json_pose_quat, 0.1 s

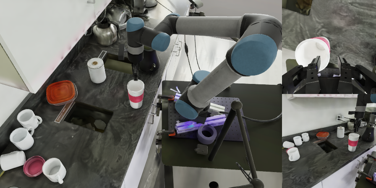R 338 60 192, -2 7 -100, 30 -95 -7, 38. Camera 62 809 1018, 20 -60 -78, -95 -32 0
{"arm": {"position": [0.338, 0.060, 0.192], "rotation": [0.036, -0.988, -0.151, 0.004], "gripper": 0.038}}

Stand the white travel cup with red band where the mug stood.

{"arm": {"position": [0.339, 0.061, 0.181]}}
